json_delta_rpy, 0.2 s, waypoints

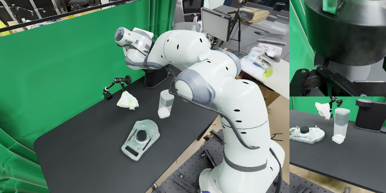R 771 -191 329, 18 -70 -69, -96 -26 1, 83. Camera 113 345 879, 52 -39 -76, -60 -80 0

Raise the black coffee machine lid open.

{"arm": {"position": {"x": 7.7, "y": -26.8, "z": 38.6}, "rotation": {"roll": -1.3, "pitch": -1.2, "yaw": -0.7}}}
